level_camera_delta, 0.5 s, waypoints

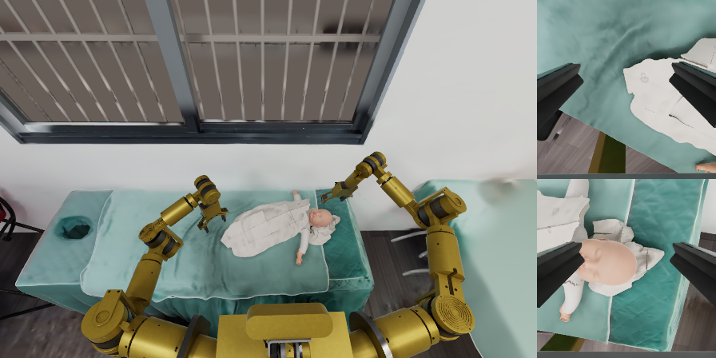R 343 1069 710, -9 96 26, 98 4 18, 90. L -257 1153 604, -1 100 0, 78 0 62, 90. Camera 1286, 1 78 62, 100 -1 0

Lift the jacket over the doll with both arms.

R625502377480516493501 L500500500500500500501
